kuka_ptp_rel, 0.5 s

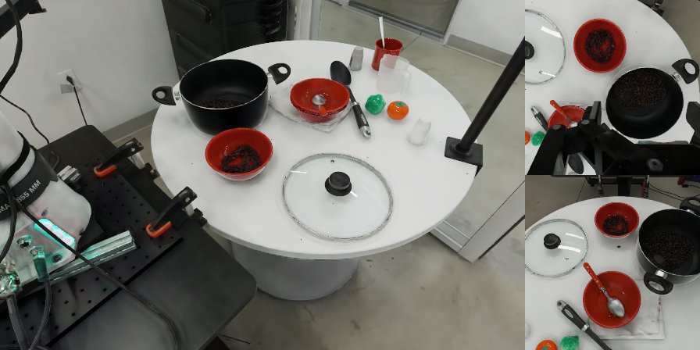R joints 3 -22 1 -141 0 117 -13, 413 35 407, -5 0 -100, -31 95 2, 88. Camera 60 -468 576, 46 47 -75, 69 -72 -3

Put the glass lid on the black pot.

PTP_REL {A1 -2.38, A2 3.92, A3 -3.85, A4 -1.64, A5 -1.34, A6 6.01, A7 -6.13}
